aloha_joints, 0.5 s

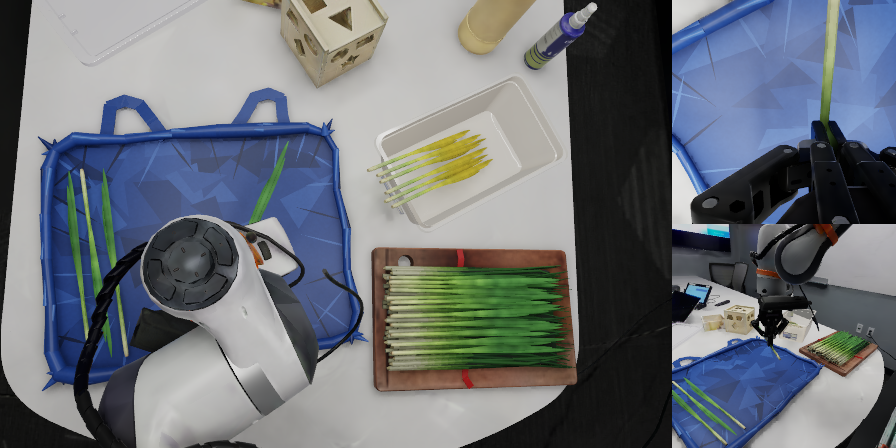R joints 17 8 12 -131 -3 140 51, 467 254 172, 0 0 -100, 36 93 0, 6. Camera 435 198 853, 17 -15 -97, -1 -99 15
[0.288, 0.132, 0.209, -2.283, -0.051, 2.437, 0.889, 0.07]

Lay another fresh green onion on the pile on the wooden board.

[0.118, -0.165, 0.047, -2.565, 0.016, 2.415, 1.075, 0.00]
